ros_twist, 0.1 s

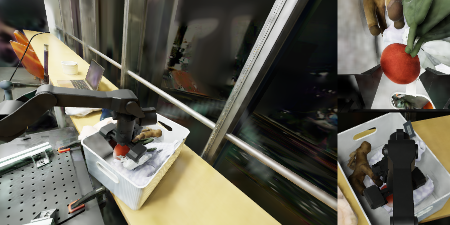R 447 -31 105, -1 11 -99, 41 -91 -10, 66. Camera 292 -401 545, 61 63 -48, 78 -58 22

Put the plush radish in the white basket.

twist: {linear: {x: 0.000, y: -0.004, z: -0.070}, angular: {x: -0.02, y: 0.00, z: 0.00}}
gripper: {position: 0.031}
